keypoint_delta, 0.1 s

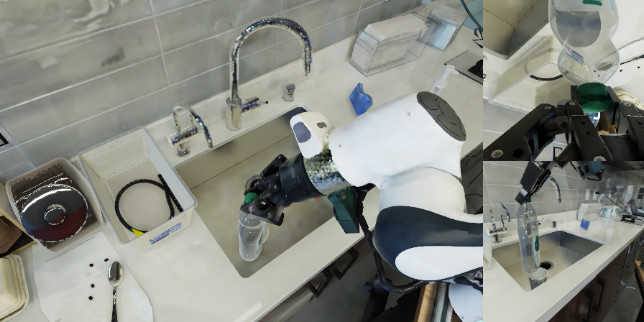R 17 501 304, -61 78 14, -22 1 -98, 29. Camera 931, 0 78 62, 100 0 0

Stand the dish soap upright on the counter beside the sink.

R449503481484497449502496506
